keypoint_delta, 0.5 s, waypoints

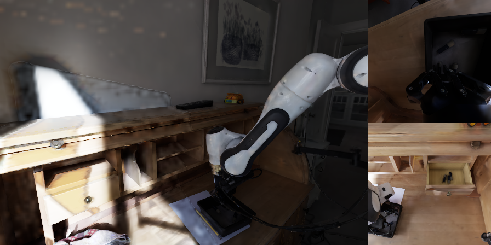R 183 507 686, 20 98 9, -85 21 -47, 26. Camera 539, 0 21 98, 100 0 0

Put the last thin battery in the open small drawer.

R497510503500500504491501501
